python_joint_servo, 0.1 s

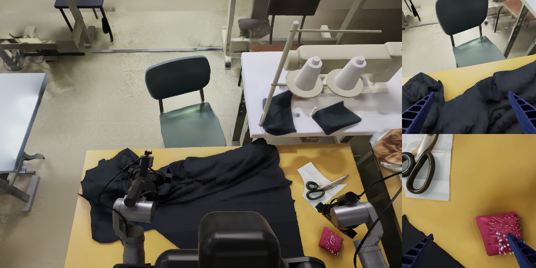R joints 13 -59 -13 -113 -50 82 -34, 246 -498 109, 19 -20 -96, -74 -68 0, 102. L joints -9 9 7 -137 15 84 93, 445 222 254, 81 -12 -57, -16 -99 -2, 103. Camera 3 44 1317, 48 -1 -88, -2 -100 0
right.servo_j([0.232, -1.029, -0.232, -1.968, -0.871, 1.436, -0.594])
right.gripper.move(0.102)
left.servo_j([-0.157, 0.165, 0.130, -2.400, 0.255, 1.460, 1.617])
left.gripper.move(0.103)

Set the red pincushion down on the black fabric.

right.servo_j([0.537, -1.013, -0.393, -2.046, -0.966, 1.281, -0.875])
right.gripper.move(0.103)
